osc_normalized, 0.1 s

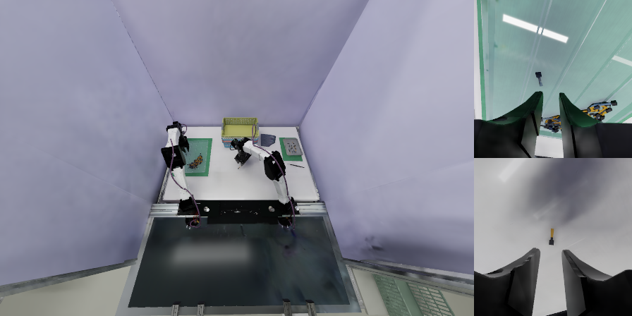R 330 -18 57, 15 -9 -98, -62 -78 -2, 29. L 457 425 51, 12 5 -99, 37 -93 0, 18. Camera -169 17 954, 52 -1 -85, -1 -100 1

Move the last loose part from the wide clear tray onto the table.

[0.002, 0.013, -0.013, 0.003, 0.003, -0.005, 0.28, 0.007, 0.010, -0.014, 0.001, -0.005, 0.008, 0.58]
